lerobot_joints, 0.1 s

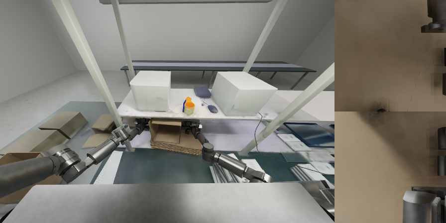R joints -79 96 -133 57 -73 -35 6, 603 -147 231, 25 95 18, -56 -1 83, 60, tips -59 -57 142, -75 -126 141, -51 -145 139, -5 -90 65. L joints -126 -83 -49 47 23 -15 32, 629 124 236, 4 -98 22, 62 -15 -77, 61, tips -57 76 133, -69 144 127, -47 172 130, -11 105 32. Torso joints 45. Base. Camera 56 1 860, 76 0 -65, -1 -100 0
{"right_j1.pos": -79.3, "right_j2.pos": 96.0, "right_j3.pos": -132.6, "right_j4.pos": 56.7, "right_j5.pos": -73.2, "right_j6.pos": -35.2, "right_j7.pos": 5.5, "right_grip.pos": 48, "right_thumb_x.pos": -58.9, "right_thumb_y.pos": -57.3, "right_thumb_z.pos": 142.3, "right_index_x.pos": -74.8, "right_index_y.pos": -125.9, "right_index_z.pos": 141.2, "right_middle_x.pos": -51.1, "right_middle_y.pos": -144.7, "right_middle_z.pos": 139.5, "right_ring_x.pos": -5.5, "right_ring_y.pos": -90.2, "right_ring_z.pos": 64.7, "left_j1.pos": -126.2, "left_j2.pos": -82.9, "left_j3.pos": -48.6, "left_j4.pos": 47.1, "left_j5.pos": 22.7, "left_j6.pos": -15.4, "left_j7.pos": 31.6, "left_grip.pos": 48, "left_thumb_x.pos": -57.5, "left_thumb_y.pos": 76.2, "left_thumb_z.pos": 133.3, "left_index_x.pos": -68.7, "left_index_y.pos": 144.3, "left_index_z.pos": 127.3, "left_middle_x.pos": -47.2, "left_middle_y.pos": 171.9, "left_middle_z.pos": 129.9, "left_ring_x.pos": -11.1, "left_ring_y.pos": 104.9, "left_ring_z.pos": 32.4, "t1.pos": 44.6, "forward.pos": 0.0, "left.pos": 0.0, "turn_left.pos": 0.0}

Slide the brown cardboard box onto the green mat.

{"right_j1.pos": -78.8, "right_j2.pos": 96.6, "right_j3.pos": -132.7, "right_j4.pos": 55.4, "right_j5.pos": -74.2, "right_j6.pos": -34.9, "right_j7.pos": 6.7, "right_grip.pos": 50, "right_thumb_x.pos": -58.9, "right_thumb_y.pos": -57.5, "right_thumb_z.pos": 142.2, "right_index_x.pos": -74.8, "right_index_y.pos": -125.9, "right_index_z.pos": 141.2, "right_middle_x.pos": -50.6, "right_middle_y.pos": -143.8, "right_middle_z.pos": 139.1, "right_ring_x.pos": -5.6, "right_ring_y.pos": -90.0, "right_ring_z.pos": 63.8, "left_j1.pos": -126.4, "left_j2.pos": -83.6, "left_j3.pos": -48.8, "left_j4.pos": 46.6, "left_j5.pos": 23.0, "left_j6.pos": -15.6, "left_j7.pos": 31.5, "left_grip.pos": 48, "left_thumb_x.pos": -57.5, "left_thumb_y.pos": 76.8, "left_thumb_z.pos": 132.9, "left_index_x.pos": -68.7, "left_index_y.pos": 144.4, "left_index_z.pos": 127.3, "left_middle_x.pos": -46.7, "left_middle_y.pos": 170.9, "left_middle_z.pos": 129.8, "left_ring_x.pos": -11.1, "left_ring_y.pos": 104.9, "left_ring_z.pos": 32.3, "t1.pos": 44.6, "forward.pos": 0.0, "left.pos": 0.1, "turn_left.pos": 0.0}
